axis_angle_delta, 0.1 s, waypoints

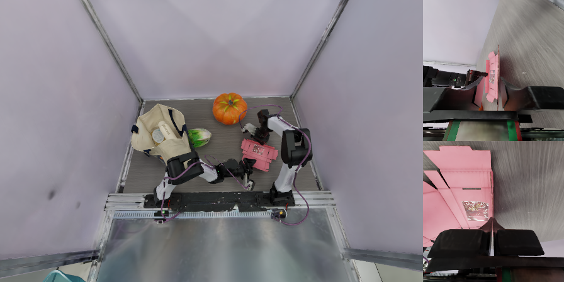R 339 -281 28, 7 11 -99, 92 -39 2, 1. L 178 -201 68, 16 -96 -25, -41 16 -90, 40. Camera -170 16 951, 50 2 -87, -1 -100 -3

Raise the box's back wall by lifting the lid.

right position: 0.0 0.2 -0.1; rotation: -0.72 0.55 -0.42 0.4; gripper: 0.0
left position: 1.6 -0.1 -2.8; rotation: 0.95 0.31 0.08 2.3; gripper: 3.9
